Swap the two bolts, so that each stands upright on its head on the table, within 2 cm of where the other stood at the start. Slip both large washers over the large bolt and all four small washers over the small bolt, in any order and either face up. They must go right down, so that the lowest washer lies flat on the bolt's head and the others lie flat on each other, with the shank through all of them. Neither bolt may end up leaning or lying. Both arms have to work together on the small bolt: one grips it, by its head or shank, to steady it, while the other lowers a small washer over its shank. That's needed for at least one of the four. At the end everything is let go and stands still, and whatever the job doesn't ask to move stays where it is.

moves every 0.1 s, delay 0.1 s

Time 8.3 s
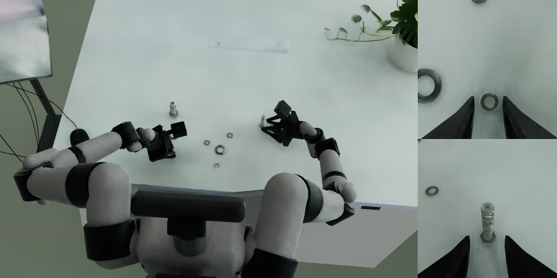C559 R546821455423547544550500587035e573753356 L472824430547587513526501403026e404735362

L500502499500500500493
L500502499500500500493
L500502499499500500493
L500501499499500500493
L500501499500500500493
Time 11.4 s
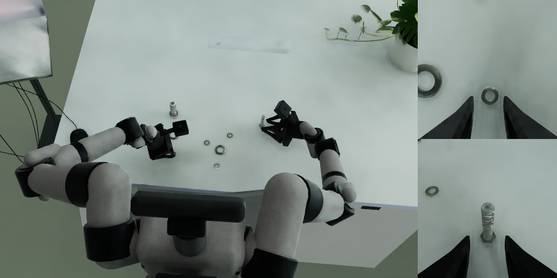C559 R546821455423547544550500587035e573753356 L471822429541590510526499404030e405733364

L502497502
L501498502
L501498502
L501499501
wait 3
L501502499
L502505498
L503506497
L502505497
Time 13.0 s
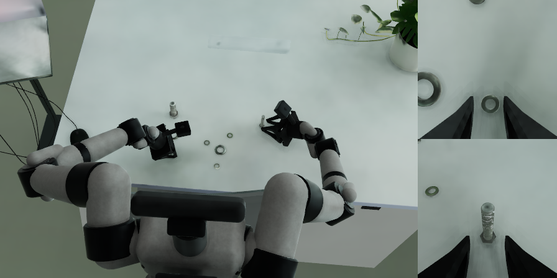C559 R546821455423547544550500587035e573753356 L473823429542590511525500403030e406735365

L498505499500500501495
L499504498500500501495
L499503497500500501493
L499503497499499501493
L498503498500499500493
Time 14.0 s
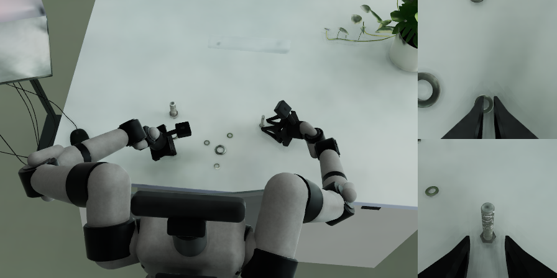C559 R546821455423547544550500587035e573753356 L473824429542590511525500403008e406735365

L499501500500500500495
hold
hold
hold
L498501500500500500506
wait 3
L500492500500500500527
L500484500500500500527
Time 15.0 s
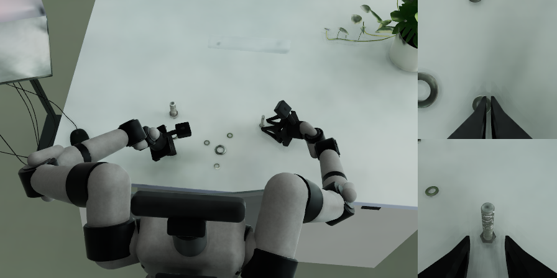C559 R546821455423547544550500587035e573753356 L473824429542590511525500403014e406734365

L498477502500500500517
L497471508
L496485509
L497500506
L499510503
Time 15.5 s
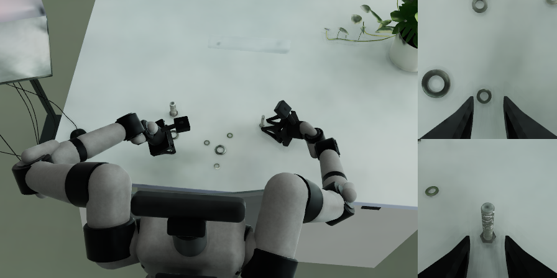C559 R546821455423547544550500587035e573753356 L471818430541591511525500403030e405731364

L500514502
L503507502
L503500503
L502496505
L501496505
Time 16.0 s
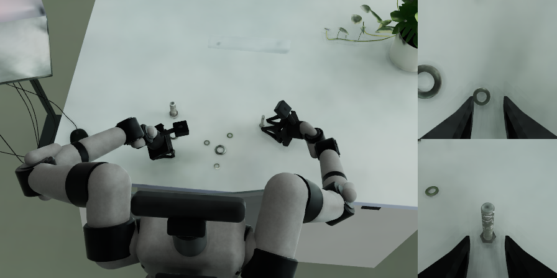C559 R546821455423547544550500587035e573753356 L471823429541591510525499403030e406733364

L501497504
L500498502
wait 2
L500502503
L501504504
L501505504
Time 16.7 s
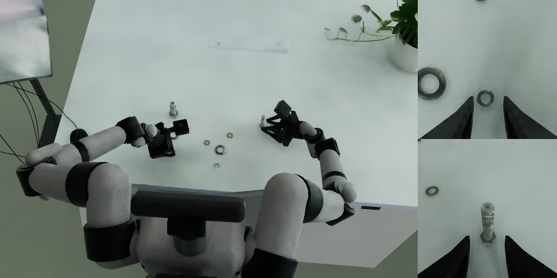C559 R546821455423547544550500587035e573753356 L471823431541591511525500403030e406734365

L502503502
L501504501
L500506499
L500506498
L501505498
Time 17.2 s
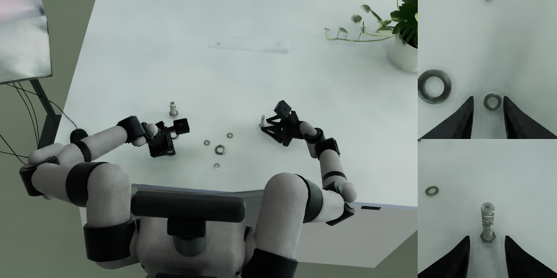C559 R546821455423547544550500587035e573753356 L471824432541590511525500403030e407735365

L501504499
L501503499500500500495
L501503499500500500495
L501503499500499500493
L500503499500499500493
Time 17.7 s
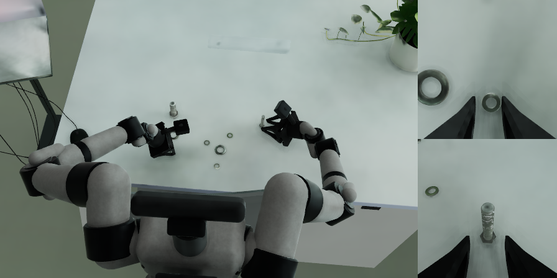C559 R546821455423547544550500587035e573753356 L472824432541590510525500403025e407735365

L500503500500499500493
L500503500500499501493
L500503500500499501493
L500503500501499500493
L500503500501500500495
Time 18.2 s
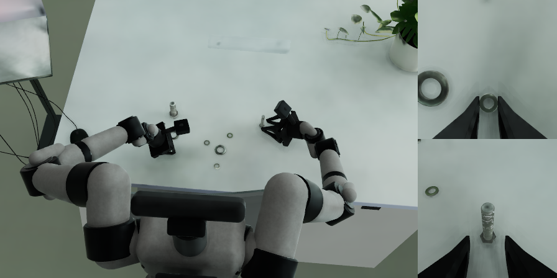C559 R546821455423547544550500587035e573753356 L472824432542590510525499403018e407735365

L499503499500499500495
L499503499500499501507
L499503499
L500503499
L500503499
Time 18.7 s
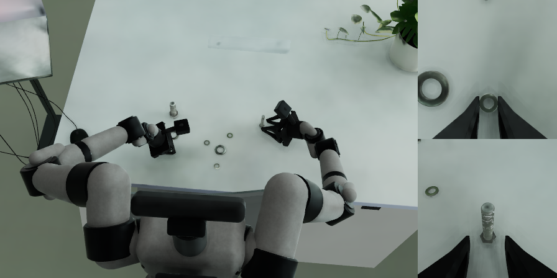C559 R546821455423547544550500587035e573753356 L472824432541590510525500403018e407735365

L500503499
L500503499
L500503499
L500503499
R499501501 L500503499
R497502502 L500503499
R495502502 L500503499
R496501503 L500503499
R497501503 L500503499
R497501504 L500503499
R497500503 L500503499
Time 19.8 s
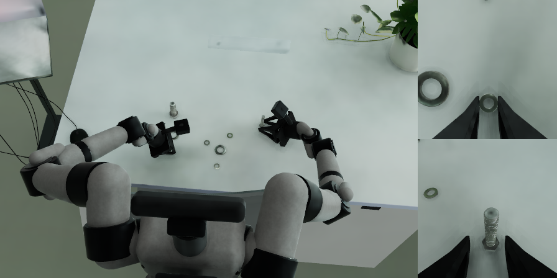C559 R544822455423547544550501587035e571753357 L472824432541590510525500403018e407735366

R497500503 L500503499
R498502503 L500503499
R497502503 L500503499
R497503502 L500503499
R497505501 L500503499
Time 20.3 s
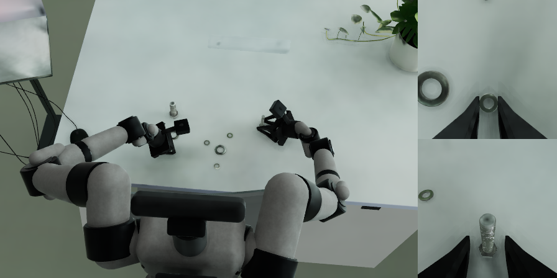C559 R543823457423546544550500587035e569754359 L472824432541590510525500403018e407735366

R500500500 L500503499
R500500500 L500503499
L500503499
L500503499
L500503499
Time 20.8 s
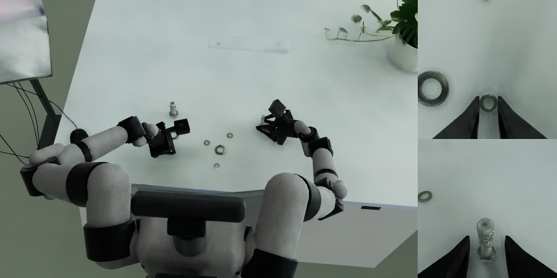C559 R542823457423546544549500587036e568754359 L472824432541590510525500403018e407735366

L500503499
R501500499500500500465 L500503499
R501500499500500500465 L500503499
R500500500500500500479 L500503499
R501500500500501500484 L500503499
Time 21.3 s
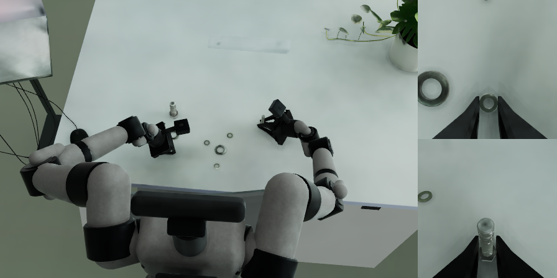C559 R542823457423546544549500587017e569754359 L472824432541590510525500403018e407735366

R500500500500500500484 L500503499
R501500500500500500484 L500503499
L500503499
L500503499
L500503499
L500503499
L500503499
L500503499
L500503499
L500503499
L501494499
L502485500501499499500
L515478504501498496500
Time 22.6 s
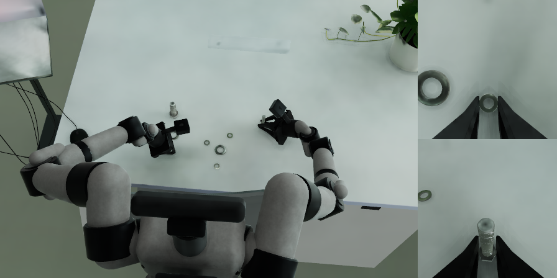C559 R543823457423547544550500587017e569754359 L473823431542590510525499403018e408736366

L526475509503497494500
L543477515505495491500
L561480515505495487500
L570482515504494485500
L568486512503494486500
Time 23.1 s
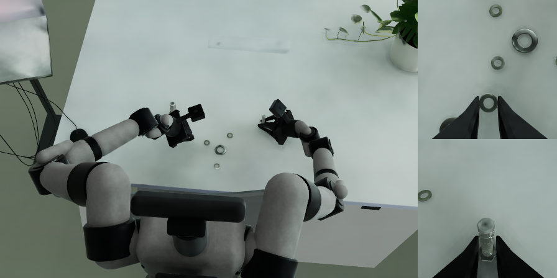C559 R543823457423547544550500587017e569754359 L495812440555580522534503406018e414740369

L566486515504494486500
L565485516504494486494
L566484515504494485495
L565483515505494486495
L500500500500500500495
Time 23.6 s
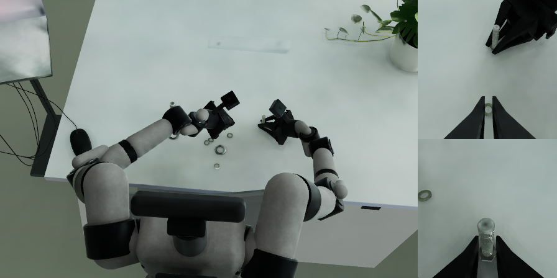C559 R543823457423547544550500587017e569754359 L526805449569563536545501411005e429752372

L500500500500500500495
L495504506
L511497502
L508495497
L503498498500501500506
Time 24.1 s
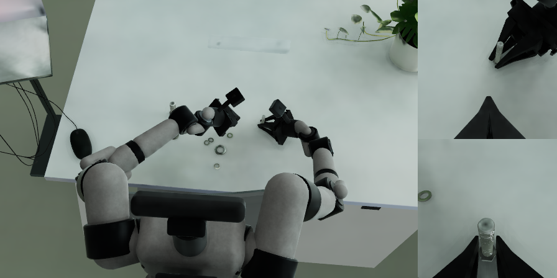C559 R543823457423547544550500587017e569754359 L525805450568564536546501411000e433753373

L502499498
L502499498
L496501496498499502531
L491503494497498505531
L481508491493496510521
L470512490490494514500
L466511490490493516500
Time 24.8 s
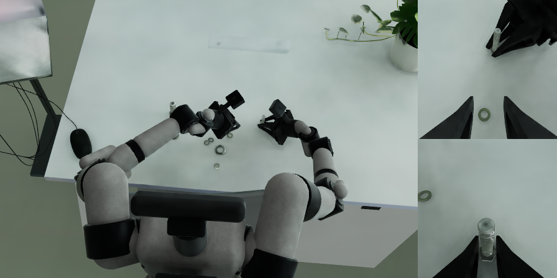C559 R543823457423547544550500587017e569754359 L519808446558575533550499414031e432752373

L465510490490493516500
L470510491491494514500
L473509493492495512500
L483515496494496508500
L488521498497497505500
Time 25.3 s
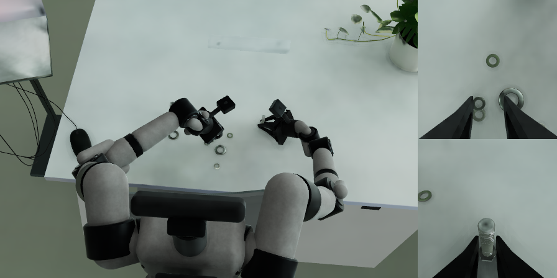C559 R543823457423547544550500587017e569754359 L506814441537589525558499419031e432750375

L495520499499499502500
L498518500
L500512498
L500505498
hold
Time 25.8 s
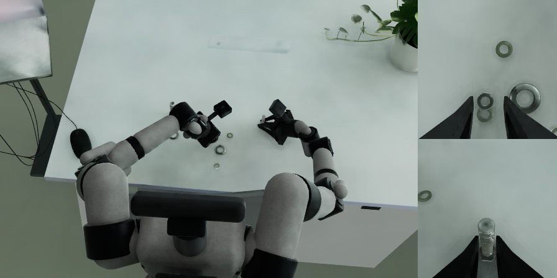C559 R543823457423547544550500587017e569754359 L504820442535590525559500420031e433751375

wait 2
L498504500499500501500
L496507501498499502500
L495507501
L498505500
L499506499
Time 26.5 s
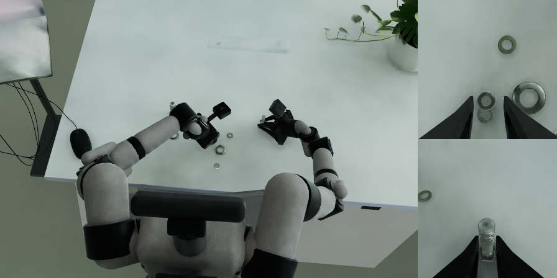C559 R543823457423547544550500587017e569754359 L503822442533591524560499420031e434751375

L499505500
L500505499
L500505499
L500505499
L500505499
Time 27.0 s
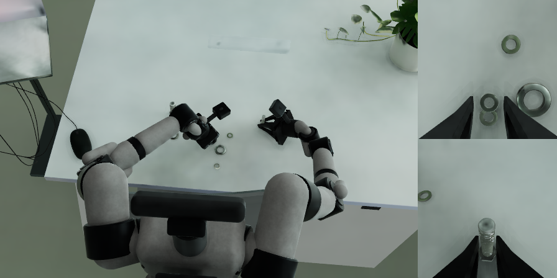C559 R543823457423547544550500587017e569754359 L503824442533591524560500420031e434751375

L500504499
L500503498
L500502498
L500502498
L500502499
L500502499
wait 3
L500501499
L501502499
L500503499
L500504499
L500503499
L500503499
L500503499
L500503499
L500503499
L500503499
L500503499
L500503499
L500503499498500499500
L500502499497500498500
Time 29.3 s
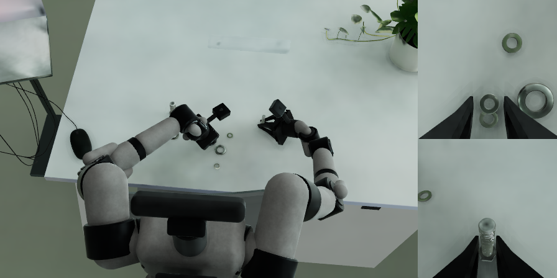C559 R543823457423547544550500587017e569754359 L503824442533591524560499420031e434751375

L500502499497500498500
L500502499
L500502499
L500502499
L500502499
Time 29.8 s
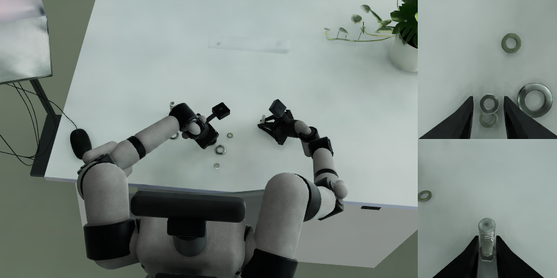C559 R543823457423547544550500587017e569754359 L503824442534591522559497419031e434751375

L500502499
L500502499
L500502499
L500502499500499500500
L500502499501499501500
L500502499501499501495
L500502498500499500495
L500502498499500500493
L500502497499500500493
L501502497499500499493
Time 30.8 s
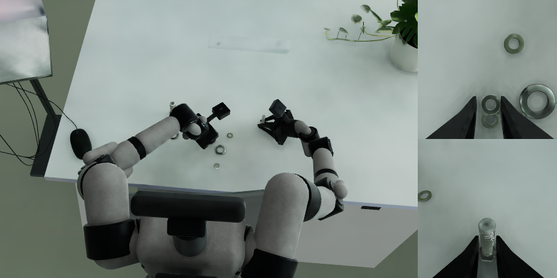C559 R543823457423547544550500587017e569754359 L503824443533591524560499420021e435751375

L501501498499500499493
L500501498499500500493
L500501498499500500493
L500501498499500499495
L501501498500500499507
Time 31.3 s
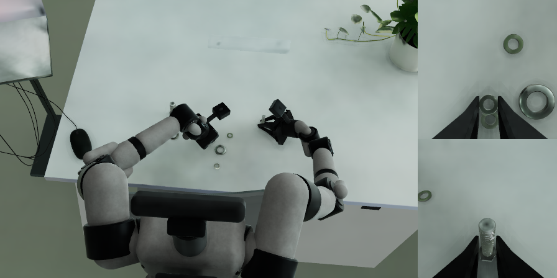C559 R543823457423547544550500587017e569754359 L503824443533591524560499420019e435751375

L500501498
L500502498
L500502498
L500502498
L501502498
L501502498
L500502498
L500502498
L501494498
L502487499
L510477504503501495500
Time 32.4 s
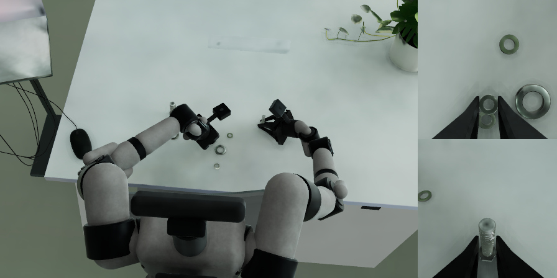C559 R543823457423547544550500587017e569754359 L504824440535591521559496419019e434752375

L516470511507502492500
L526470516510503487500
L534474518512504484500
L539477518513504482500
L542477518514504481500
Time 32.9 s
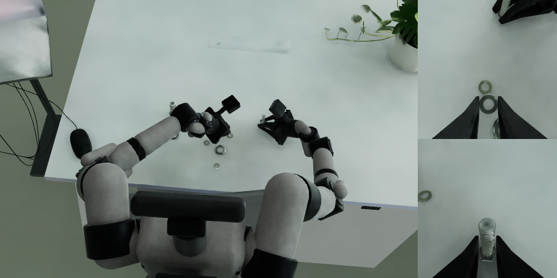C559 R543823457423547544550500587017e569754359 L519812445556576532553496415019e434753374

L542475517513505482500
L537478516512504484500
L529483515510503487500
L525486513508502489500
L519496512506501493500
